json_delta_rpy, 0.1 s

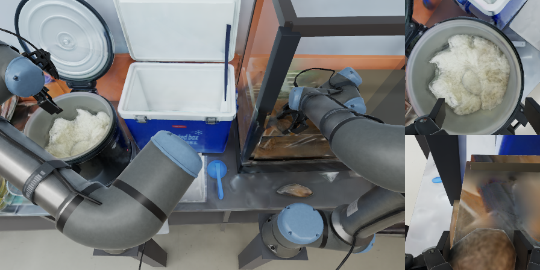R 409 -332 320, -9 56 -82, 99 14 -2, 71. L 328 481 554, 26 0 -97, -74 -64 -20, 87. Camera -181 -18 1159, 54 2 -84, 2 -100 -1

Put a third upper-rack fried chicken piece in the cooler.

{"left": {"grip": 1.00}}
